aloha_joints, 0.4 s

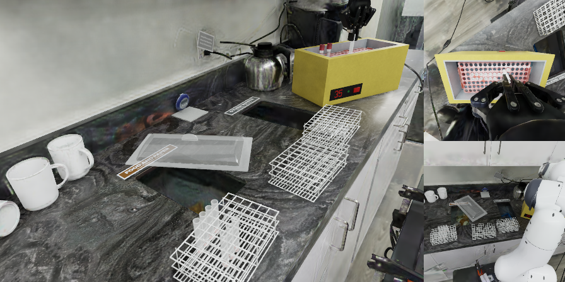R joints -15 18 -21 -98 8 115 -18, 538 -353 210, 0 0 -100, 37 93 0, 12. Camera 105 671 414, 66 -57 -49, -68 -73 -7
[-0.256, 0.313, -0.374, -1.706, 0.142, 2.002, -0.306, 0.13]

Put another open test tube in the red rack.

[-0.256, 0.319, -0.373, -1.717, 0.142, 2.015, -0.306, 0.00]
